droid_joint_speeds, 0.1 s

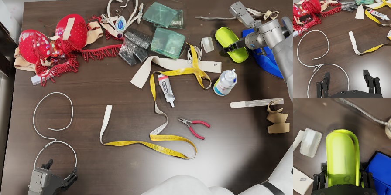R joints 21 55 -22 -59 34 50 29, 465 -545 26, 40 3 -92, 5 -100 -1, 63. L joints 44 52 -13 -127 -33 21 -24, 328 191 140, 59 -60 -55, -71 -70 1, 72. Camera 112 19 1125, 28 -15 -95, -48 -88 0

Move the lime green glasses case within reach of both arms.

[-0.01, 0.10, 0.09, -0.21, 0.04, 0.19, -0.05, 0.34, 0.17, 0.03, -0.02, 0.06, 0.12, -0.27, -0.10, 0.00]
